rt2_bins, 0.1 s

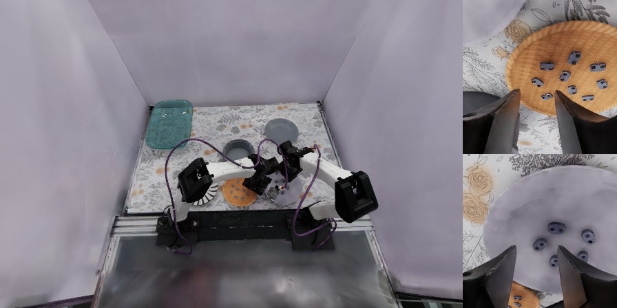R 218 -207 48, 22 -8 -97, -78 -61 -12, 46. L 177 -44 57, 3 -9 -100, -82 57 -7, 39. Camera -179 38 941, 51 1 -86, -2 -100 -2

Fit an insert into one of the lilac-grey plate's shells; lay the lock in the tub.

0 128 128 128 128 129 128 128 128 128 126 129 128 129 146
